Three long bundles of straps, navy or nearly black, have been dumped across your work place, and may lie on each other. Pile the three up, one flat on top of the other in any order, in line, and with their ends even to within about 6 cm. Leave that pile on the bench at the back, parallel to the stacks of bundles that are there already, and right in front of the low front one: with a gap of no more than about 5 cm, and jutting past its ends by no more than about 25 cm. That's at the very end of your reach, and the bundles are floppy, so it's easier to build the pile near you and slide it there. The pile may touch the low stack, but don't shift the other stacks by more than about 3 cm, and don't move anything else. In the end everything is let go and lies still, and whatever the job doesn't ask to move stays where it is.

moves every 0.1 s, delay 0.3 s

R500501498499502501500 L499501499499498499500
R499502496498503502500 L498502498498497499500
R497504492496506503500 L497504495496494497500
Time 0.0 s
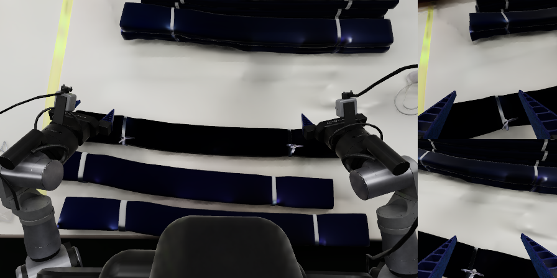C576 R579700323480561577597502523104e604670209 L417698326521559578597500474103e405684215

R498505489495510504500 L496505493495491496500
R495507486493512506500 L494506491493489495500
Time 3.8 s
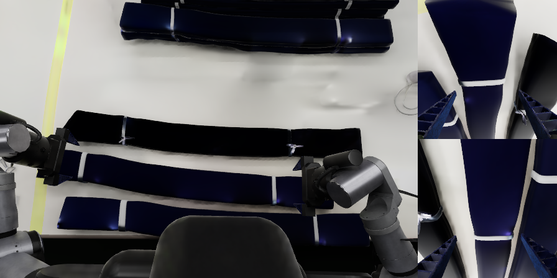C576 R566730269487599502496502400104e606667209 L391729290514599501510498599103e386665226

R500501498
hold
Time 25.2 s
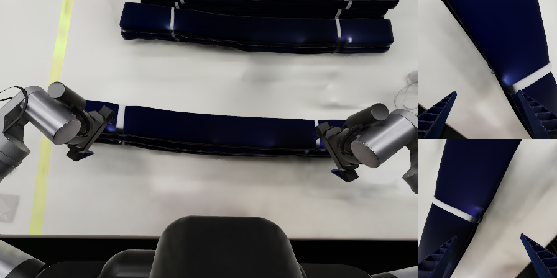C576 R583712291501599511548509413103e619631231 L419711302500600510559492580102e381635244

R490508482504483497500 L508508482505518503500
R491513489506483495500 L510513489506518504500
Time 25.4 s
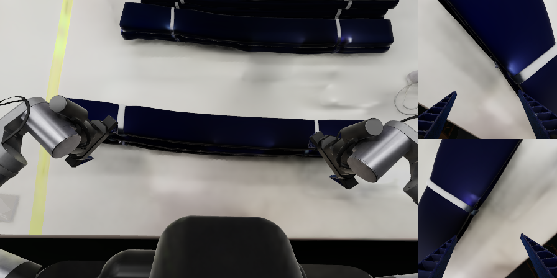C576 R581712286501599513559510420103e620627227 L421712298501599512570490571102e379632240

R490517495507483495500 L510517495507516504500
R488521498507484495500 L512521498508516504500
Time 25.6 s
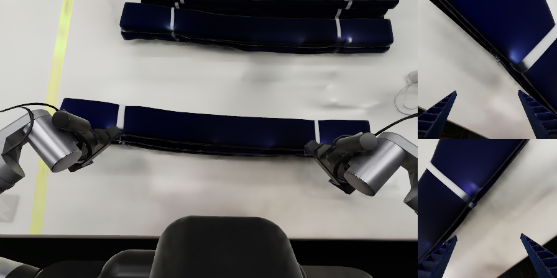C576 R578713282501598518571512430103e620624225 L422713293501598517581489558102e377630237

R488523502508485495500 L511523500509516504500
R488524502508484495500 L512524500509516504500
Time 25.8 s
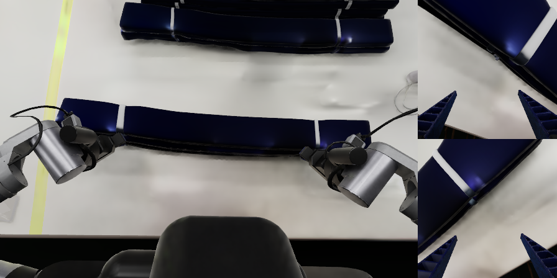C576 R578715282503597522577512438103e620625224 L423715293500598522586489550102e377630236

R488524501508484495500 L512524500508515504500e502525493
R488524501508485494500 L512524500508515504500e503526492
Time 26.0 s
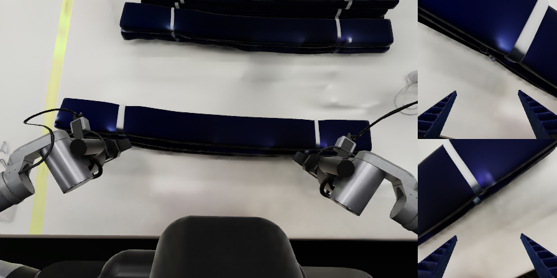C576 R576719282504596529584512448103e620630224 L425719293500596529591489539102e377633235

R488524500507485494500 L512523501509515504500
R489524502507485495500 L511524501509515504500
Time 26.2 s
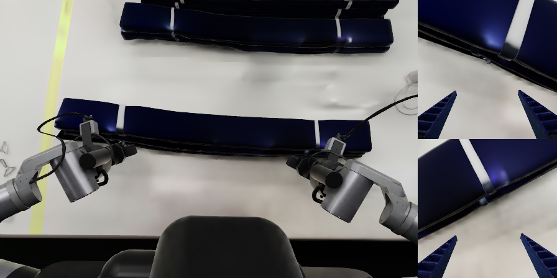C576 R574724284505593536590511459103e620635223 L427724294500593536596489527102e377637234

R491525504508485495500 L511525502509515504500
R495525508508487494500e492527486 L506525508509513505500
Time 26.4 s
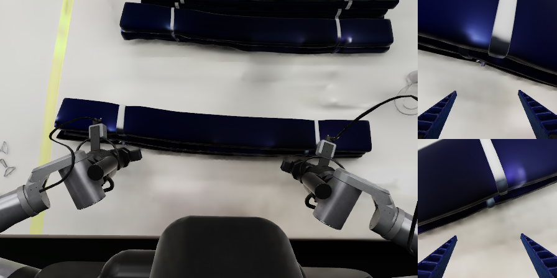C576 R571728285505590543595509470103e619641222 L430729295502591542598491515102e377642232

R496525510508489495500e490527487 L505524512509511505500
R499520516507493496500 L502519517507507503500
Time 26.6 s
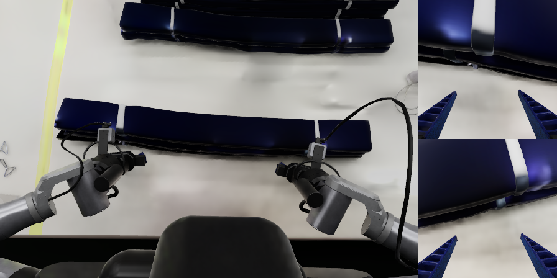C576 R569733287503587549598507482103e617646220 L432733296504587549600493503102e378646231

R502516517505496497500 L501515519505504502500
R502507522503498498500 L499507523503502502500
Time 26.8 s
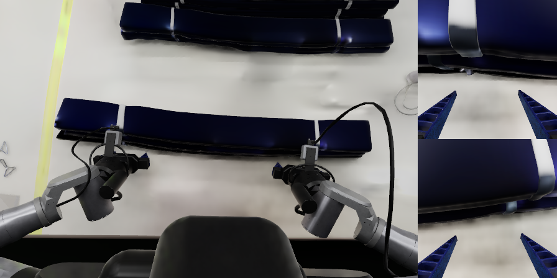C576 R568737289502584555600503492103e616651218 L434738299506584555600497493102e379650229

R502503523 L501503523
R501500526502500500500 L501499527502499500500e508509510
